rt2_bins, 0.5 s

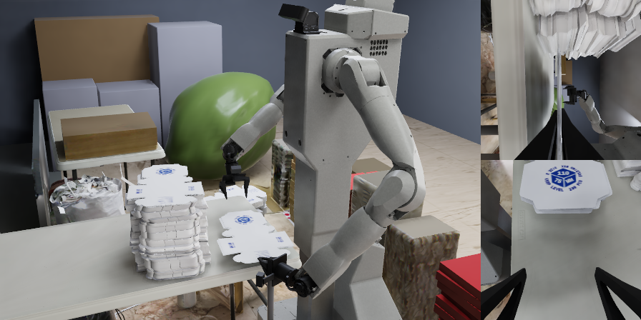R 268 -264 83, 10 70 -71, 99 -16 -2, 84. L 353 229 58, 37 -93 0, 0 0 100, 5. Camera 969 1695 1009, -32 -88 -34, -94 35 0

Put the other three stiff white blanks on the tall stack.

0 128 128 128 128 128 128 18 126 127 136 128 128 128 255
